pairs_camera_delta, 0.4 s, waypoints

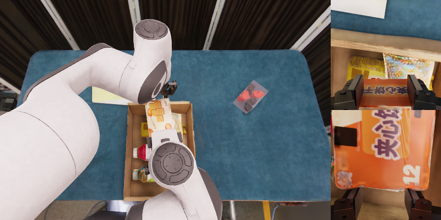R 7 181 646, -2 29 96, 98 -16 6, 44. L -30 -43 721, 0 38 92, 99 -15 7, 44. Camera 876, 1 -33 -94

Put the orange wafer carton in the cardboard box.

R: position x=-41 y=+24 z=-8 rotation rx=+1.1 ry=+0.6 rz=+3.0 grip=+1 | L: position x=-30 y=+38 z=-8 rotation rx=-0.7 ry=+1.1 rz=+2.5 grip=+1
